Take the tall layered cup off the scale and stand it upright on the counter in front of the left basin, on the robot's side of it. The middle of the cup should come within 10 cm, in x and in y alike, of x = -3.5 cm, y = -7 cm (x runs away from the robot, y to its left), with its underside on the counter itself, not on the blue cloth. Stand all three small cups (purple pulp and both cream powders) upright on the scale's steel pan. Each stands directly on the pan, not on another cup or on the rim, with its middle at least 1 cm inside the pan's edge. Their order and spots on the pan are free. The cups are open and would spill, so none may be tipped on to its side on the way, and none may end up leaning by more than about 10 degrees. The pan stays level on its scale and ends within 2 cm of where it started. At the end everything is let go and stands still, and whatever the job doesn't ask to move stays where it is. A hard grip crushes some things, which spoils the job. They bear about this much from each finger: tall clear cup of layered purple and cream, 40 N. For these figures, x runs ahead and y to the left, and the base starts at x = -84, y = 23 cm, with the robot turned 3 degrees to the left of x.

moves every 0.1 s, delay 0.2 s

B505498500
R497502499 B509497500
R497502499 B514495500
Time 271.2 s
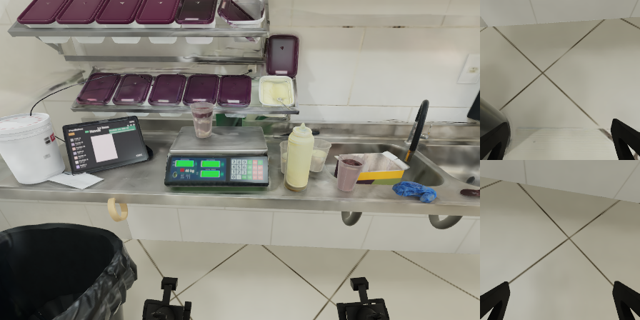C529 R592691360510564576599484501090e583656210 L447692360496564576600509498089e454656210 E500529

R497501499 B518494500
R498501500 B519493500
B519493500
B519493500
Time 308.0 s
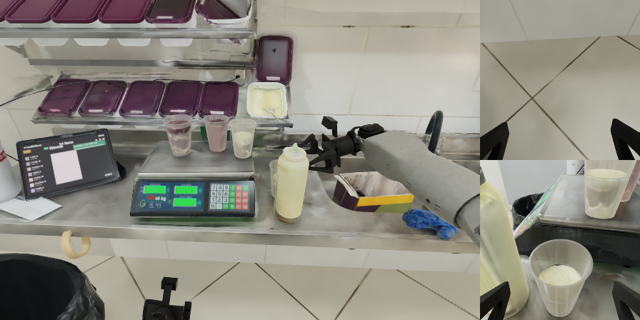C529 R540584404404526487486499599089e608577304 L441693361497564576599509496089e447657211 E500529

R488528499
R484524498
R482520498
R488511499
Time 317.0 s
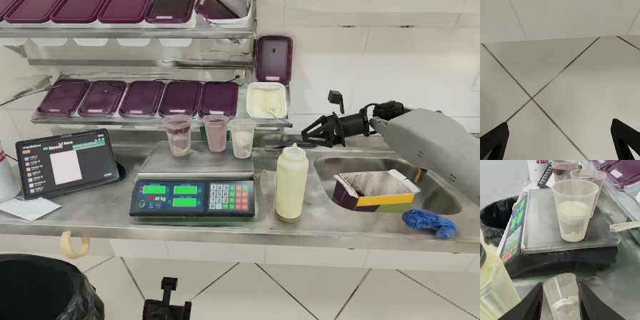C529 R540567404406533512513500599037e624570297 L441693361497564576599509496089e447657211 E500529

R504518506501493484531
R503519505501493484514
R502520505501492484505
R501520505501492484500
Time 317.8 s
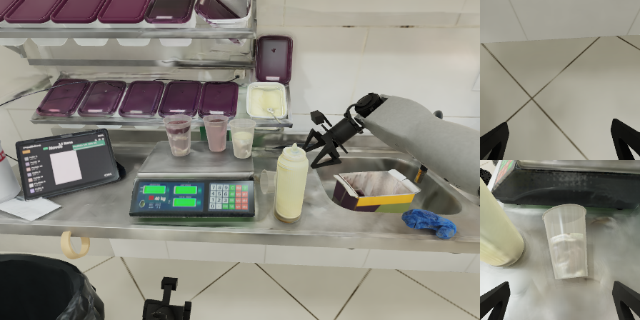C529 R546586407429570495493499600089e612560305 L441693361497564576599509496089e447657211 E500529

R499509502502496493500
R497506502501497494500
R498505501500498495500
R497505501501498495500
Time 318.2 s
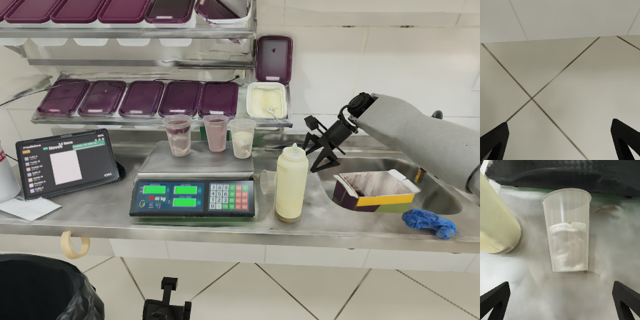C529 R547590408436577493488499599089e609558307 L441693361497564576599509496089e447657211 E500529

R498505502501497495500
R498506502501497495500e492490504
R496503501501498496500e494490503
R496497501
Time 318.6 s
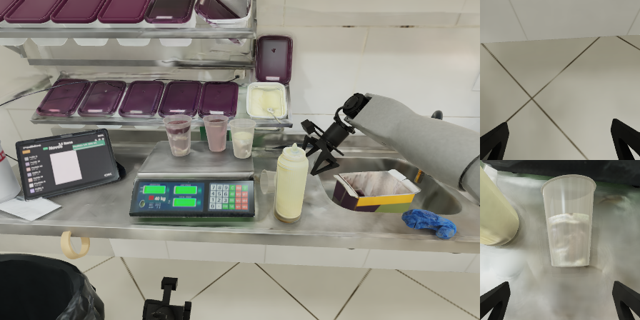C529 R548594408442581492486500599089e607557308 L441693361497564576599509496089e447657211 E500529

R496494502
R498497501
R497499500
R497499500
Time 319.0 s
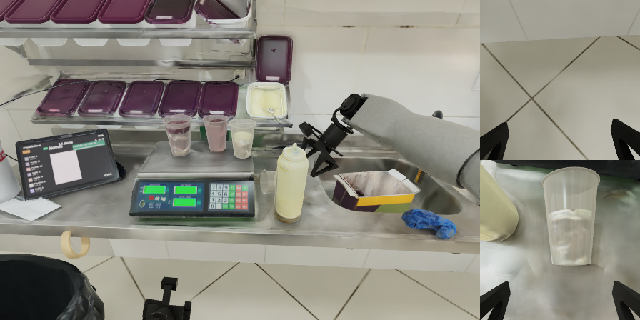C529 R547594408444583491485500599089e606555309 L441693361497564576599509496089e447657211 E500529

R498499501
hold
hold
hold
hold
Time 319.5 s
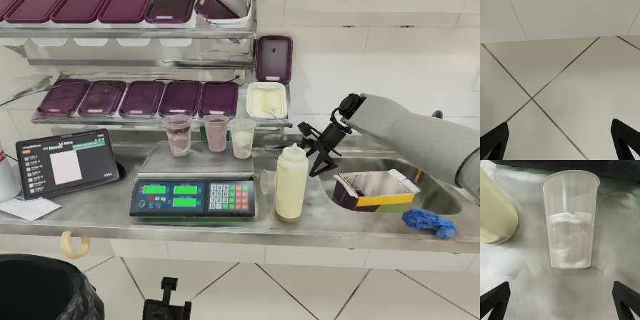C529 R546594408444583491484499599089e605555309 L441693361497564576599509496089e447657211 E500529

hold
R500510501
R498520501500500499500
R493527501500500498500
R488532500499499497500
R480528500499499497500
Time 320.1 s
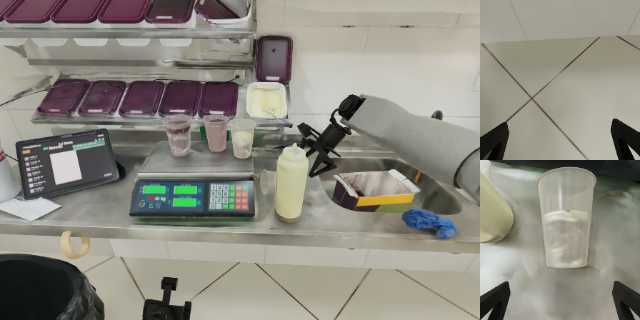C529 R546596410445583493485498599089e604556309 L441693361497564576599509496089e447657211 E500529

R475522500500500497500
R471515499
R471510497500499498500
R481506498
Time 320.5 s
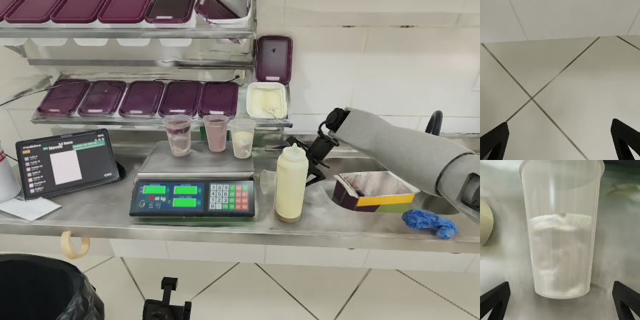C529 R540606410448585493484499599089e600559311 L441693361497564576599509496089e447657211 E500529

R483505497
R484504497
R485504497500501499500
R488504497
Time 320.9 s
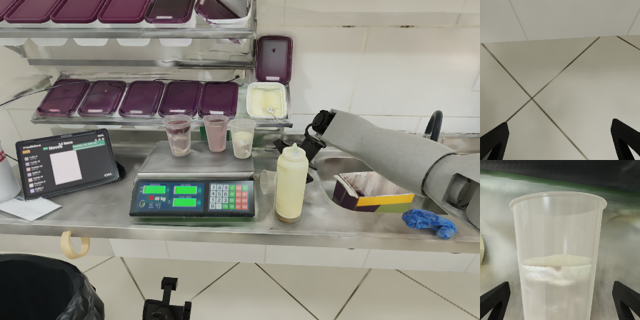C529 R532608410449586493483498599089e596560312 L441693361497564576599509496089e447657211 E500529

R488504497e493506502
R490504498499500499500e493506502
R490505497
R491504496
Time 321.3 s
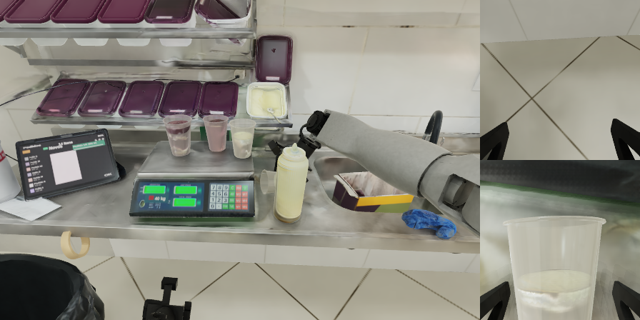C529 R527608410450586494484498599089e595561312 L441693361497564576599509496089e447657211 E500529

R492503497
R494504498
R495503498500500499495
R496503498500500499495
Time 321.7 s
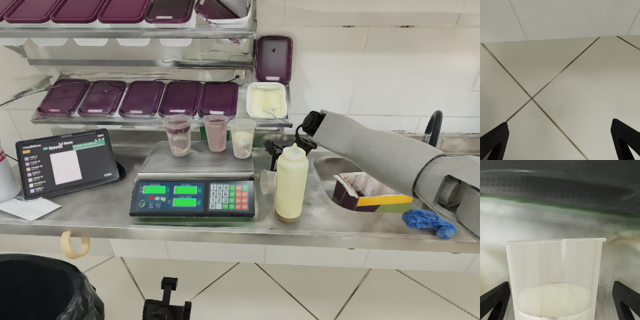C529 R525608409450587493484498599089e594561313 L441693361497564576599509496089e447657211 E500529

R498503498499500500492
R500502499499500500492
R499502499499500500492
R499502499500500500492
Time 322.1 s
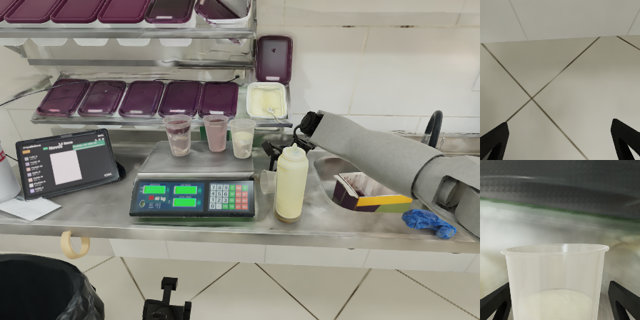C529 R524609409451587494484498599080e593561313 L441693361497564576599509496089e447657211 E500529

R499501499500500500492
R501501500500500500492
R501501500500500500492
R501501500500500500495
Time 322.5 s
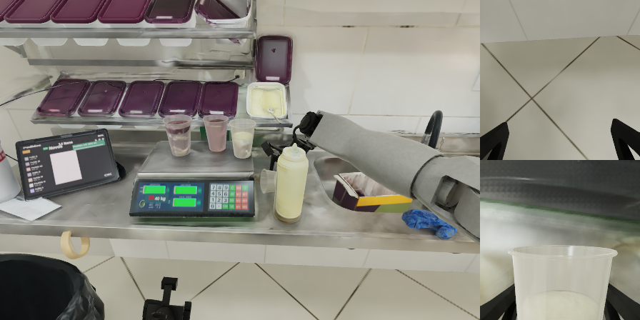C529 R523609409451587493484499599069e593561313 L441693361497564576599509496089e447657211 E500529

R501501500500500500495
R501501500500500500506
hold
hold
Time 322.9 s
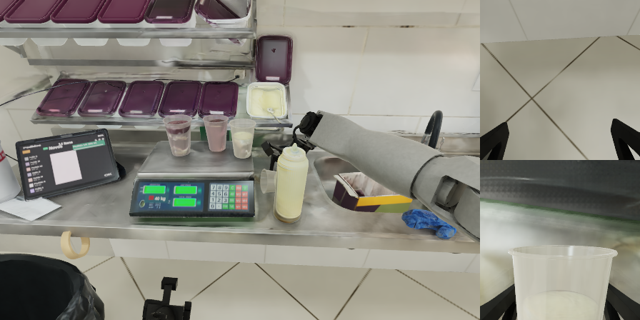C529 R523609409451587493484499599069e593561313 L441693361497564576599509496089e447657211 E500529

hold
R512493499
R524485498
R536482497
R542481498
R538481498501501500500
R535479496500503505500
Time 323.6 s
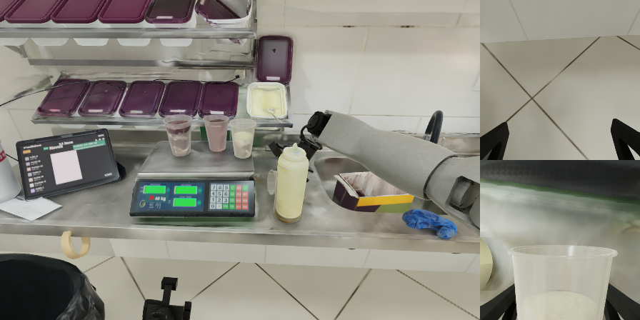C529 R531608406452587492483500599069e599561311 L441693361497564576599509496089e447657211 E500529

R532477495499505509500
R521482496500504508500
R520487500500506508500
R513484499499508512500
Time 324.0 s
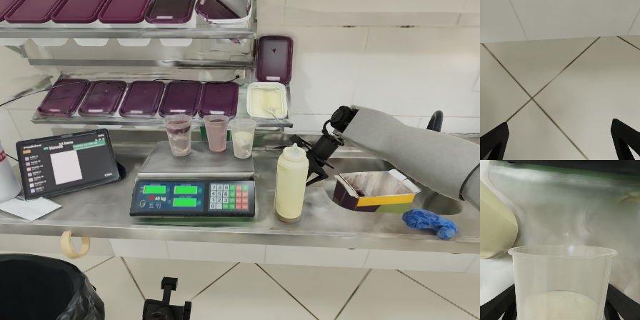C529 R543602404446584493487500599069e610560307 L441693361497564576599509496089e447657211 E500529

R509482497499508515500
R510483497500508514500
R512483498500509514500
R511482498500509514500
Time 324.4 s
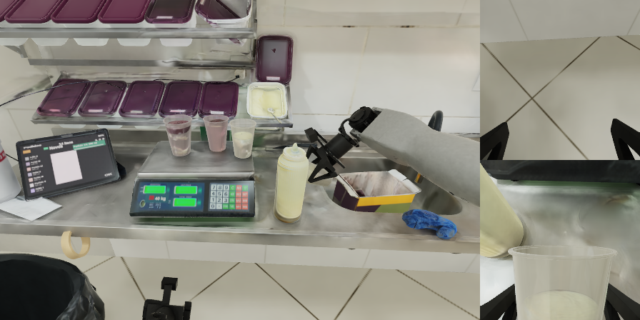C529 R547597403433574498496500600069e618562302 L441693361497564576599509496089e447657211 E500529

R508481498501508515500
R506481498502508515500
R506482498502508514500
R506483497501508514500
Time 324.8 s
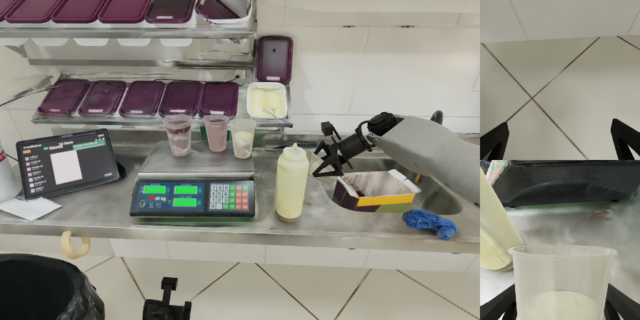C529 R550591403420559508509499600069e626567296 L441693361497564576599509496089e447657211 E500529

R506483498502508514500
R505481497503508515500
R505482497503508515500
R505483497504507514500
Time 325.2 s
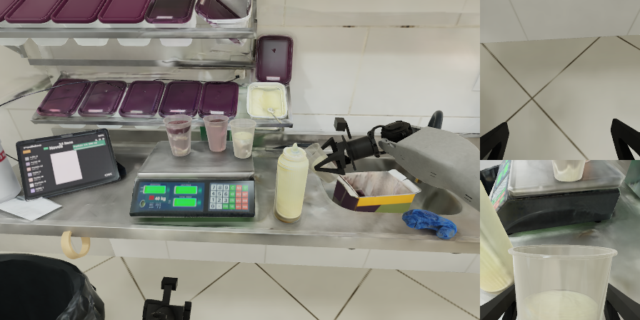C529 R551585403411542519521500598069e632573289 L441693361497564576599509496089e447657211 E500529

R505483497505507514500
R504481497505507514500
R504481497505507514500e508518484
R505482497505508514500e507519485
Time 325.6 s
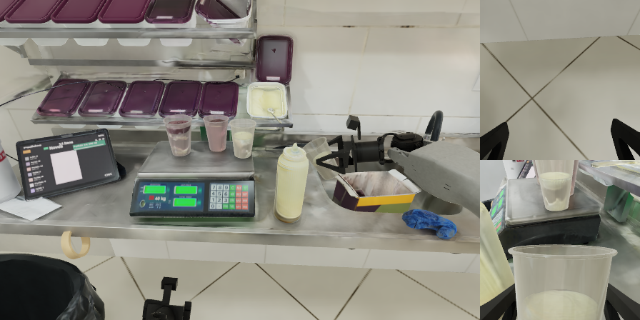C529 R552579402408523531531500595069e637578283 L441693361497564576599509496089e447657211 E500529

R503482497506508514500
R502486496505507513500
R503482497506507513500
R503478497508508513500
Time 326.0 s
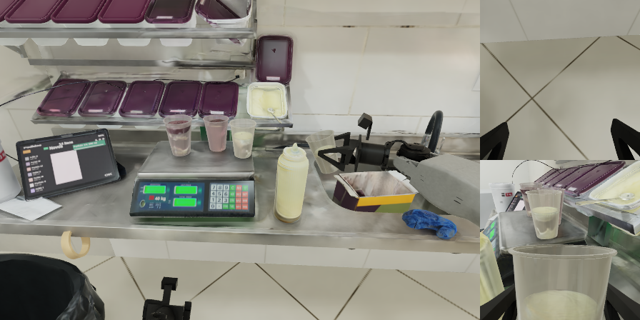C529 R553573402409503542542500591069e640585277 L441693361497564576599509496089e447657211 E500529

R504475497508508513500
R503477496508507513500
R502477497508508513500
R501475498508508512500
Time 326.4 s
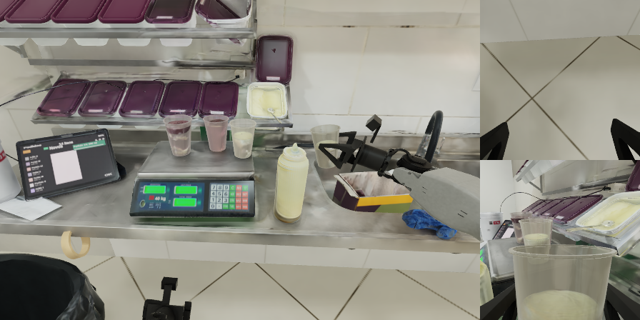C529 R553566401416483551552500585069e641589273 L441693361497564576599509496089e447657211 E500529

R498475497508507510500
R498475498507506508500e493511500
R497482498504502505500e494508502
R497491499502500502500
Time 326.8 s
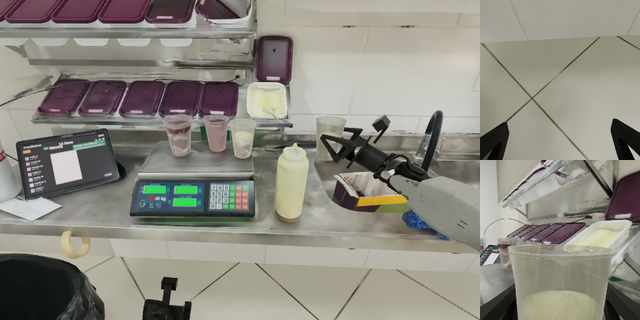C529 R555559401426467558562500578069e640593271 L441693361497564576599509496089e447657211 E500529

R499494500
R500493500
R501491500
R501491500
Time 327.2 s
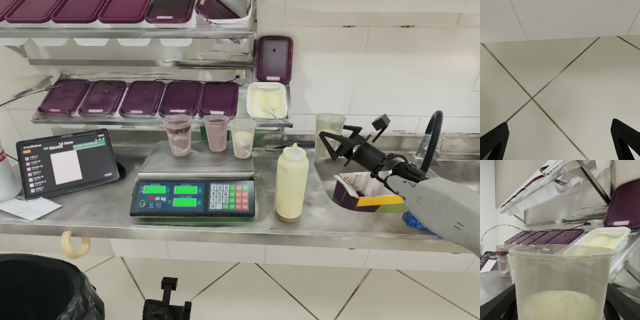C529 R554558401427464559563500578069e639595271 L441693361497564576599509496089e447657211 E500529

R501492500
R500494500
R500497500
hold
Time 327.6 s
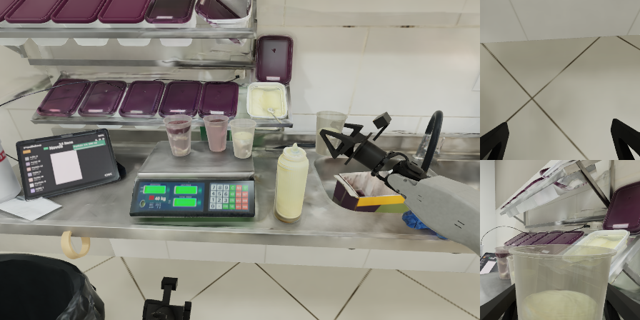C529 R554556401428464559563500578069e639595271 L441693361497564576599509496089e447657211 E500529

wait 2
R496487499500503501500
R492474499501507501500
R481460495501508500500
R473453492502508500500
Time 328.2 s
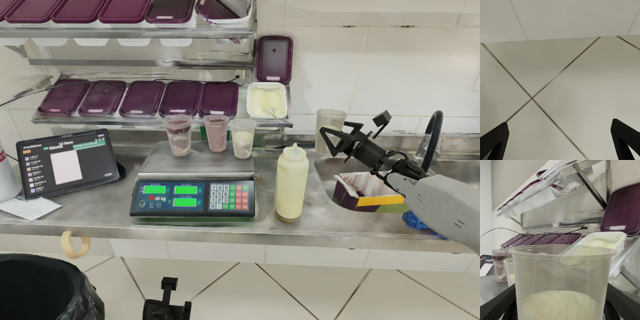C529 R553554401430463561566501575069e639594272 L441693361497564576599509496089e447657211 E500529

R465456491502508500500
R459462490501508500500
R458473491500507499500e477506520
R459480491500506499500e475509519
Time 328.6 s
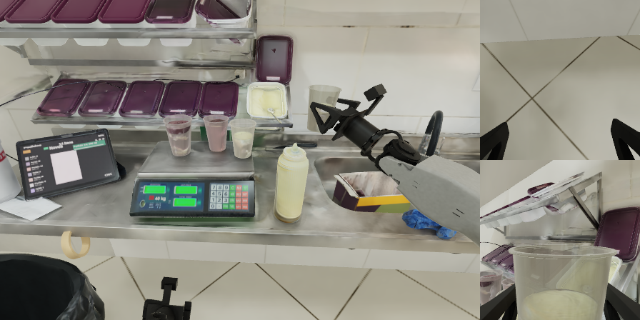C529 R543536400442462572577501563069e635592277 L441693361497564576599509496089e447657211 E500529

R465486493500505500500
R463494494500506499500
R462494495500507499500
R462493494500506500500
